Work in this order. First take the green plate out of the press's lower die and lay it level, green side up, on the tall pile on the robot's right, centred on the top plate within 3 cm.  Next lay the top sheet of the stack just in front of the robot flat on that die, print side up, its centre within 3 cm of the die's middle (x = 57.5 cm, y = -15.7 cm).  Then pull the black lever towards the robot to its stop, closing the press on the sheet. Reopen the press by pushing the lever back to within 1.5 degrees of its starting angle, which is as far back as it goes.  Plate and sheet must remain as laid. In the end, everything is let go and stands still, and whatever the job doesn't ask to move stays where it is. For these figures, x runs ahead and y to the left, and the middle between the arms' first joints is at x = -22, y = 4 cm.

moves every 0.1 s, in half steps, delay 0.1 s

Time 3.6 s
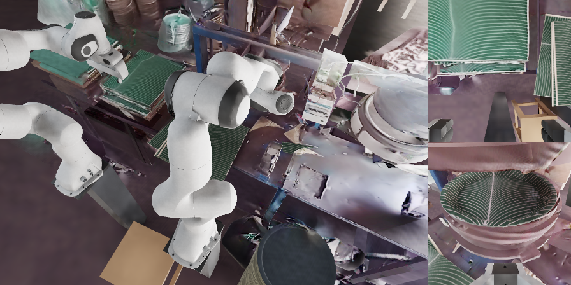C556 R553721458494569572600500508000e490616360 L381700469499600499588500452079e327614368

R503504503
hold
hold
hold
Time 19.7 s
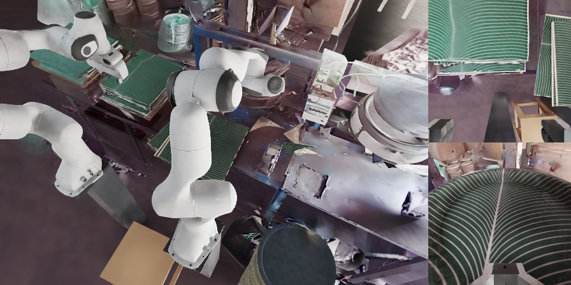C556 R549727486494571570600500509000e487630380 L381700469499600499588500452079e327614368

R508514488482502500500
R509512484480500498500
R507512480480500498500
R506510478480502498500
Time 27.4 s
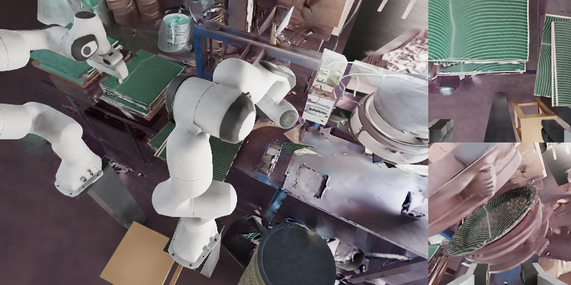C556 R554712452492553584584549477026e492612349 L381700469499600499588500452079e327614368

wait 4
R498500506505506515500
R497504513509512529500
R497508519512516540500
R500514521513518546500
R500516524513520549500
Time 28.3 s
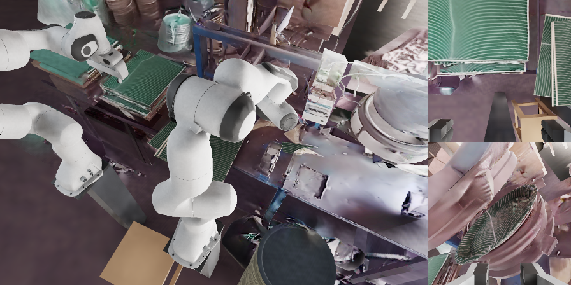C556 R553712454489546588573564475026e493613351 L381700469499600499588500452079e327614368

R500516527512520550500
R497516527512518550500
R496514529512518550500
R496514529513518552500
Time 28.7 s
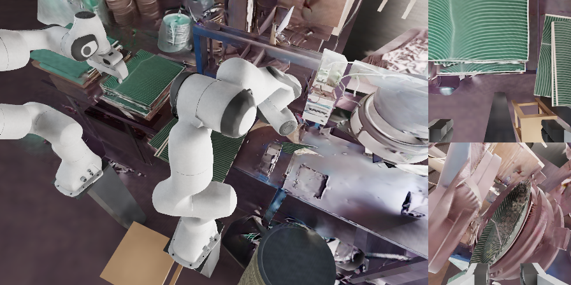C556 R553713457488536592551582475026e494614355 L381700469499600499588500452079e327614368

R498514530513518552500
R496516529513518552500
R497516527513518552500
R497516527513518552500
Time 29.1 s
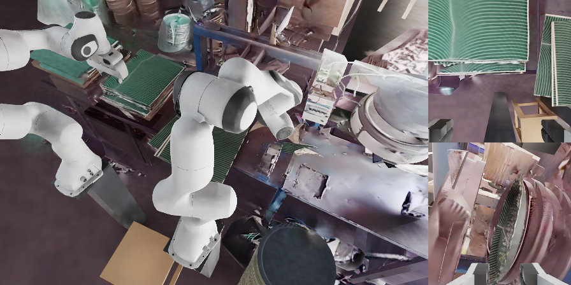C556 R552715461489525596526594478026e495617359 L381700469499600499588500452079e327614368

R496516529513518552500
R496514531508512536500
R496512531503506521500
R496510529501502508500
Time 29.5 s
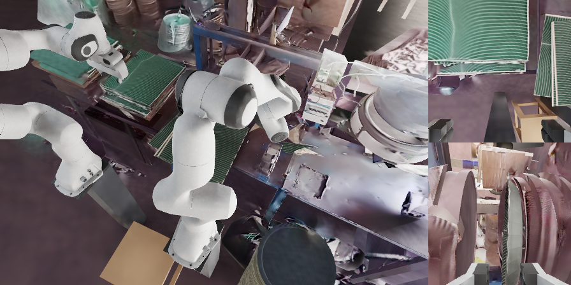C556 R552716464492518598505598482026e496619363 L381700469499600499588500452079e327614368

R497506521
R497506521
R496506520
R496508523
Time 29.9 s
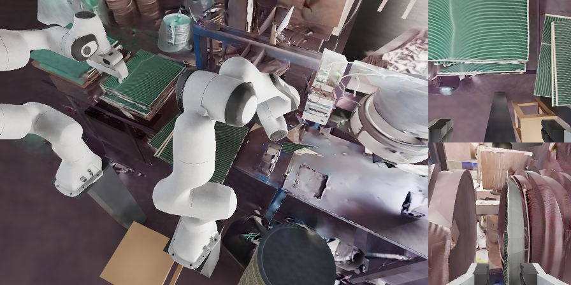C556 R552717467493517598504598483026e496620365 L381700469499600499588500452079e327614368

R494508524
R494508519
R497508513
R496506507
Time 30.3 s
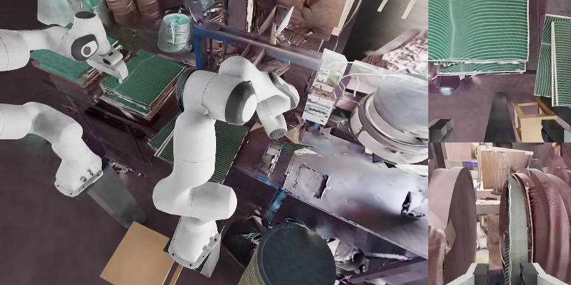C556 R552717469492517598504599483026e496621367 L381700469499600499588500452079e327614368

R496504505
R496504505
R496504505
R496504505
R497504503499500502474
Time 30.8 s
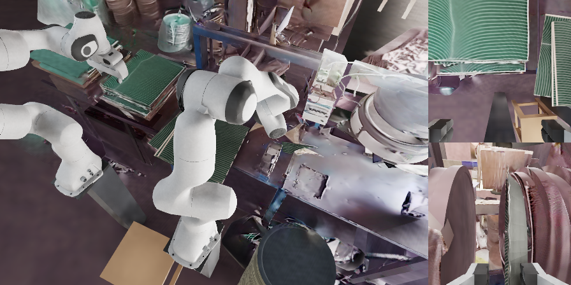C556 R552717470492517598503599483026e496621367 L381700469499600499588500452079e327614368

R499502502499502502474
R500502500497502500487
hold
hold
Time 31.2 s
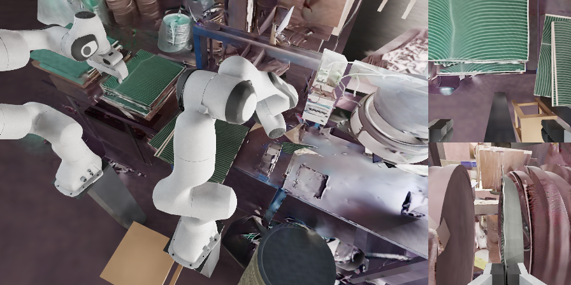C556 R551718470493518598503598482002e496621367 L381700469499600499588500452079e327614368

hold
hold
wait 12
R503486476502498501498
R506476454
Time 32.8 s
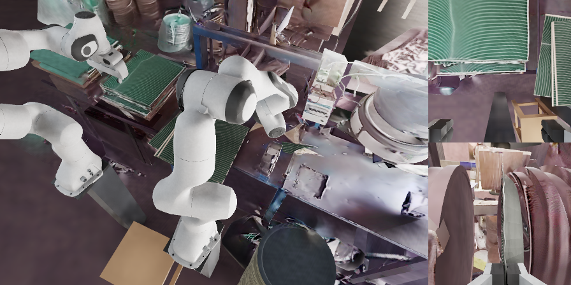C556 R552718470493518598503598482002e496621366 L381700469499600499588500452079e327614368

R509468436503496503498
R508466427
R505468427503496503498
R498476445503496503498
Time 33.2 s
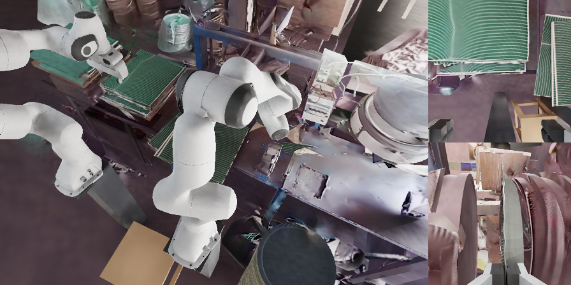C556 R554714464493518598502598482002e496618362 L381700469499600499588500452079e327614368

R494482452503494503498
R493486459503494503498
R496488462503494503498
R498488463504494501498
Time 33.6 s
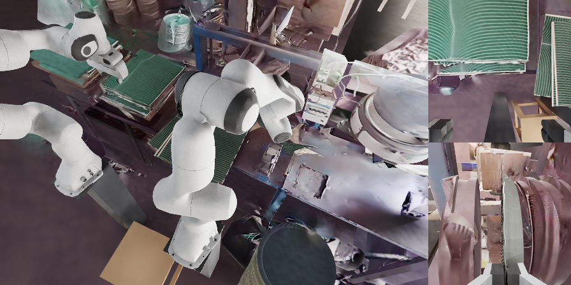C556 R554711459492518598502598482002e496616357 L381700469499600499588500452079e327614368

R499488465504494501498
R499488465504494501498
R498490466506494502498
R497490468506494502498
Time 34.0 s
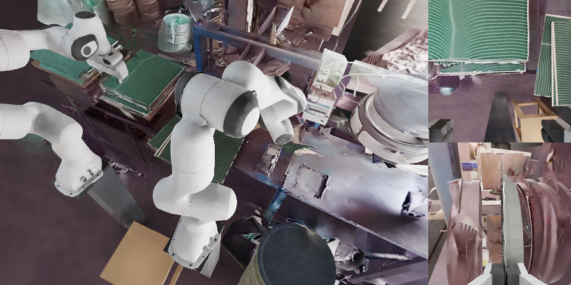C556 R554710457492518598502598482002e496615354 L381700469499600499588500452079e327614368

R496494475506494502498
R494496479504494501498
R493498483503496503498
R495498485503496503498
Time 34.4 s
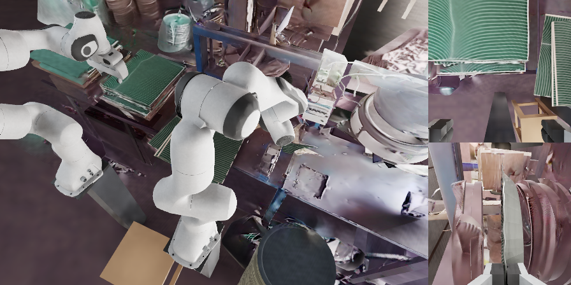C556 R554709455492518598502598483002e496614353 L381700469499600499588500452079e327614368

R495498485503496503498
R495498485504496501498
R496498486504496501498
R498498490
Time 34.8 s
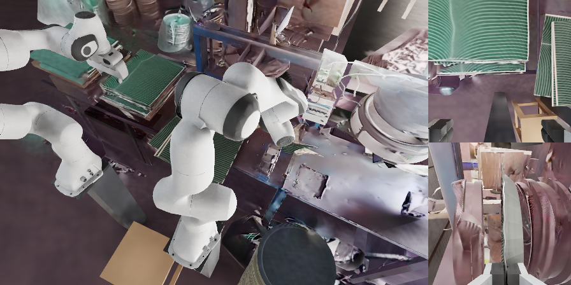C556 R554709454491517598501599483002e496614352 L381700469499600499588500452079e327614368

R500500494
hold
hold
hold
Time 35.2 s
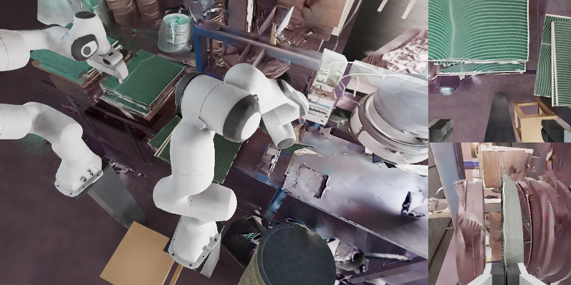C556 R554709453490516598501599484002e496614352 L381700469499600499588500452079e327614368

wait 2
R504494471498496499498 L502510507505504510493
R508490443498492499498 L505518512510508519493
R512484420500490500498 L507526519514512526500
R515476404502490501498 L514532526517514529496
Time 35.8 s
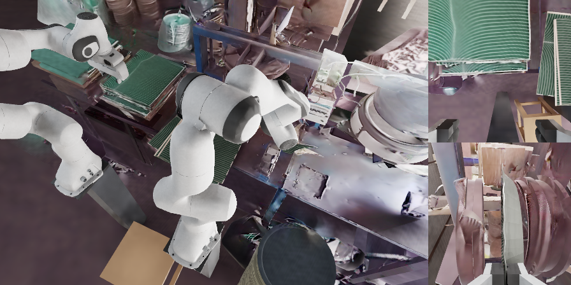C556 R555709448486517598504599483002e497613349 L381701470494600501586506449070e329614369

R511474400500490503498 L517534529519516530494
R507472402500490503498 L519534530519516527500
R505472403500490503498 L523534528520518526496
R507474405502490504498 L527532527521520524494
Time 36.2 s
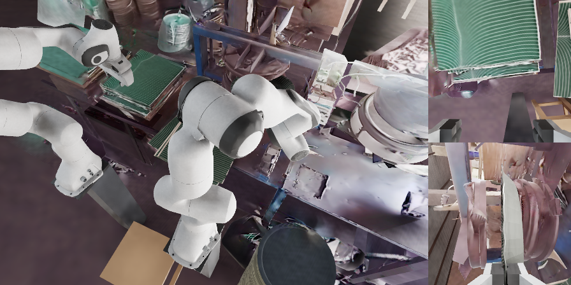C556 R557706433480518596505598483002e497611340 L384705473480598511579522443058e333612373

R507476407502492504498 L529530525520520523500
R511478406500494503498 L534532522521522521500
R514480406500494503498 L538534520520524520492
R517480408 L542534519520526517492
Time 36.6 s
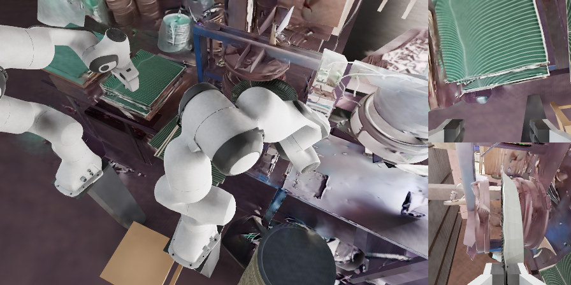C556 R558704419475517595506598483002e497609331 L388709475471593522569536437049e338610377

R521482409 L546536514518528516494
R524484409 L552536511519528514500
R524486412 L553536507518528513495
R528488410 L557538502516530509500
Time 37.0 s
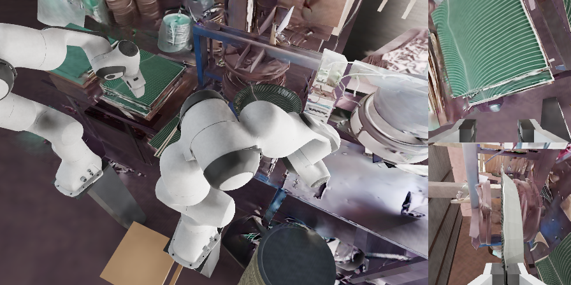C556 R561702405473517595506599484002e496609324 L395714475468588535555547431042e343609381

R531492410502504504498 L559540496515532508494
R534494413502506504498 L561540495513532506494
R535496411502508504498 L562544488512534505491
R538498411500508503498 L564546482510534504500
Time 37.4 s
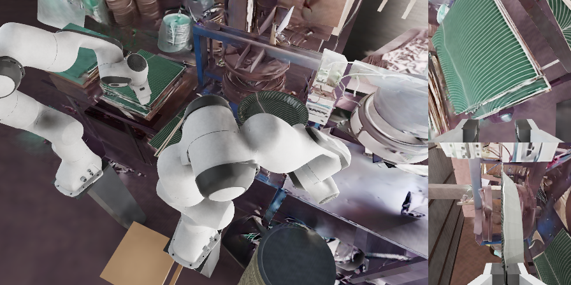C556 R565701391475515596505599485002e496609320 L403719474470584546541554427033e347608385

R540498412502508501498 L564546479510534504500
R543498412502506501498 L563548473507534501500
R547500411500506500498 L563548468506536500494
R550504413498506499498 L563548465504534498494
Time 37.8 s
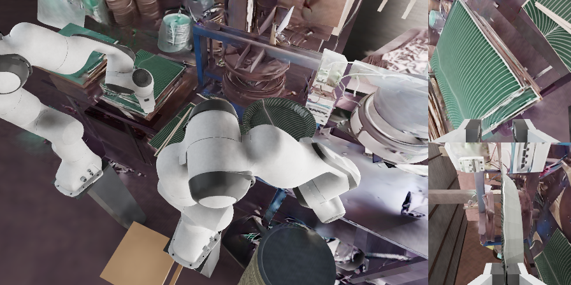C556 R569700378478512597502599488002e496609318 L412726469477581554526559423023e352608390

R553508413497506497498 L563550459501536498500
R554510412497506497498 L562552454500536497500
R553514413495504496498 L562552451497536497500
R552516410494504498498 L559552445495534496500
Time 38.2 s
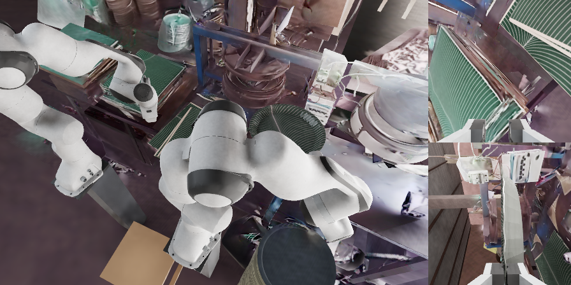C556 R573699364482509598501600491002e499610319 L419732462486580559510560421020e355608395

R552518407494504498498 L559552440495536496500
R551520409494504498498 L556552437493534496500
R547524408493506496498 L554552430491534495500
R542528407493506496498 L551552425490534496500
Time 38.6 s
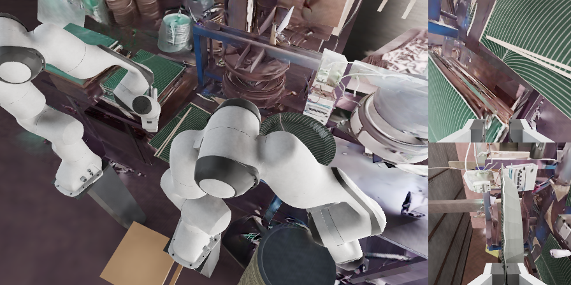C556 R578699351486508599500600492002e505611323 L425740453497581559496559419020e359609400

R538530405493506496498 L549550423490534496500
R531534405494508498498 L544550416488534495500
R525538402494508498498 L541548414486534495500
R521540404494510498498 L536548414486534495500
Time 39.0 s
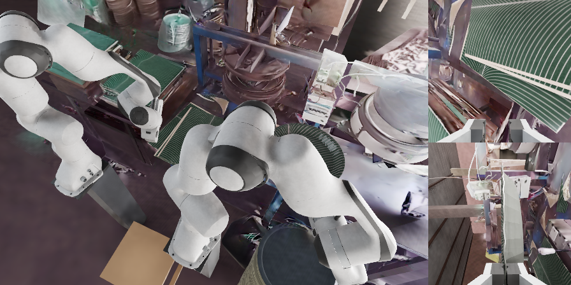C556 R580701337492508599500600492002e512614325 L430747442507583555482555419020e363610406

R515542404494510498498 L531546413484534497500
R510546404494512498498 L527546409484532497500
R506546409494512498498 L524544409483532498500
R500550409494512498498 L521532433487522497500
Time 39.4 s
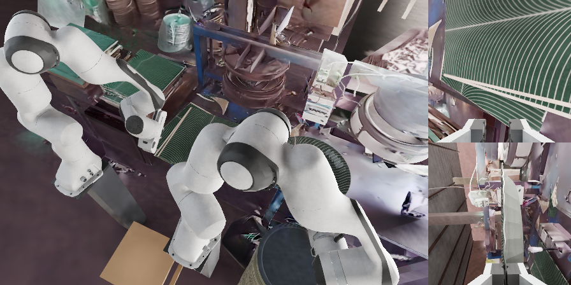C556 R580704325499507600499600493002e518617325 L432752431515586548470551419020e366611411

R494552412496514499498 L517518459491512498500
R493554414496512499498 L517508480494506498500
R489556413497514497498 L516502490
R487556412497514497498 L514500493
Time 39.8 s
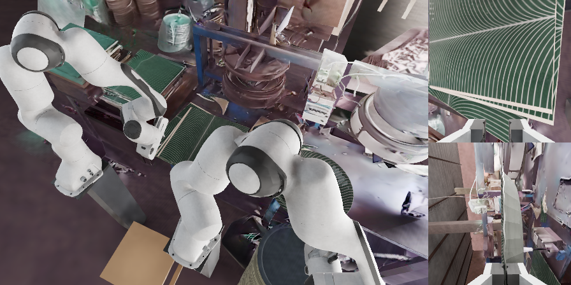C556 R576709310510507599498600493002e525621321 L432755425517588544464547419020e368613414

R488556414496514499498 L514500493
R486556413496514499498 L511500494
R486558413496512499498 L507502495
R486556413496512499498 L504502495
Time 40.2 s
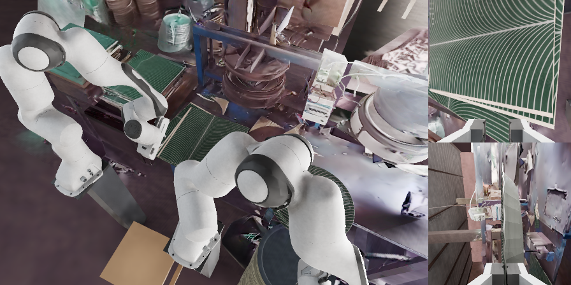C556 R573714300519507598498600494002e529624316 L434755425519588543464547420020e369613414

R486558410496512499498
R484558409497512497498
R486558410497512497498
R485562412498512499498
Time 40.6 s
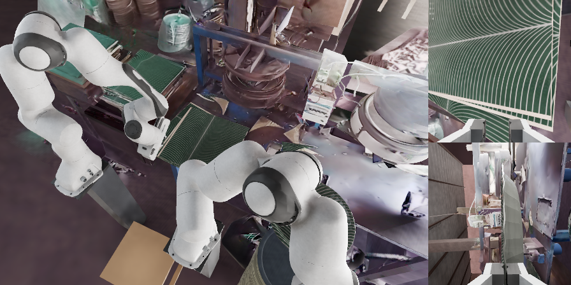C556 R568720286530507595497600494002e534630308 L434756424519588543464547419020e369613415

R485564412498512499498
R486564413498512499498
R486574419498510499498
R488578426498508499498
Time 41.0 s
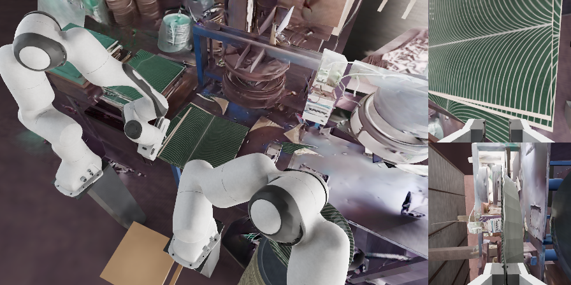C556 R563726274537506593496600495002e537636299 L434756424519588543464547419020e369613415

R492580434500506497498
R500566452
R503564460498502496498
R507558468
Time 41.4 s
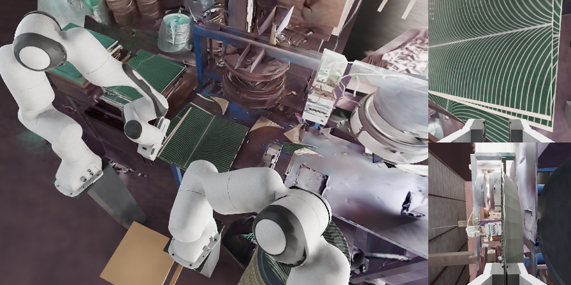C556 R559733267541505591496600496002e539643292 L434756424519588543464547419020e369613415

R507554471
R507550474498500496498
R508546475
R507544477
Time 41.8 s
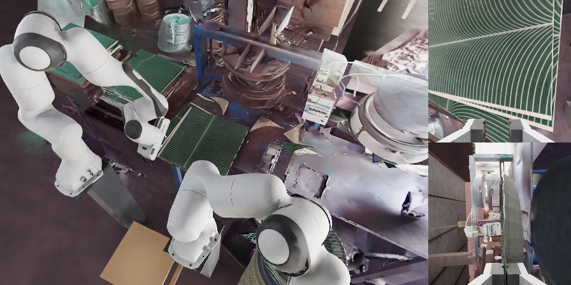C556 R558738264541505591496600496002e540647289 L434756424519588543464547419020e369613415

R509542478
R509540478
R509540481498502496498
R510536482
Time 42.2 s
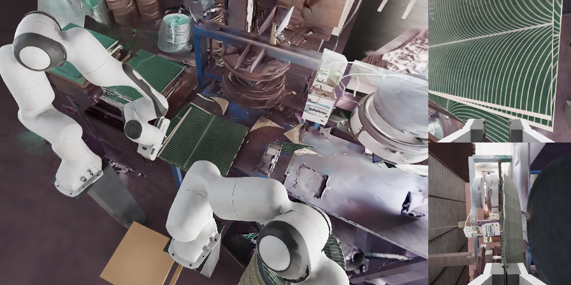C556 R557740263542505591496600496002e541649287 L434756424519588543464547419020e369613415

R510530485
R513526488
R515524489
R516522490
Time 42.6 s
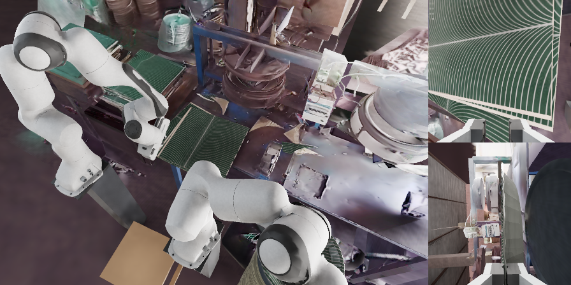C556 R557741262542505590496600496002e541651286 L434756424519588543464547419020e369613415

R515522489
R512520492
R505516494
R503510497
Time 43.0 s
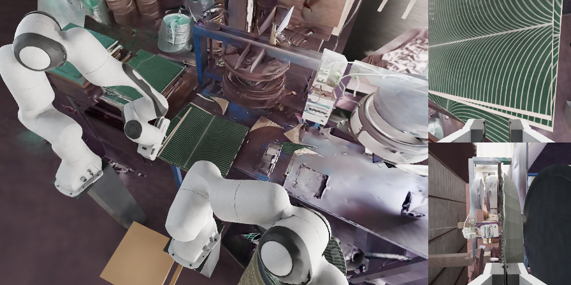C556 R559744261542505590498600495002e542653285 L434756424519588543464547419020e369613415

hold
hold
R500494500
R500494500
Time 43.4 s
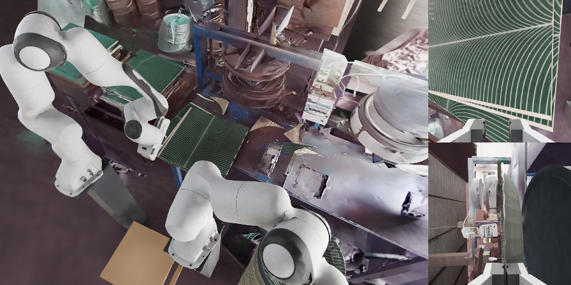C556 R559745261542505591498600495002e543655285 L434755424519588543464547419020e369613415

R500494500
R500494500
R500494500
R500494500
R500494500
R500494500
R500522503497500503498
R500550503
R500574503493500505498
R500592503493500505498
R499590502495498503498
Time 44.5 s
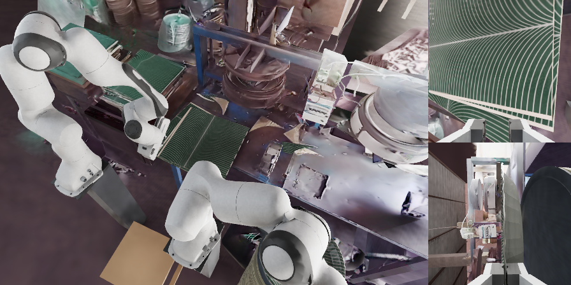C556 R559749261543506590497600494002e543656284 L434755424519588543464547419020e369613415

R500580500
R500560497
R501542496
R501530496496498502520
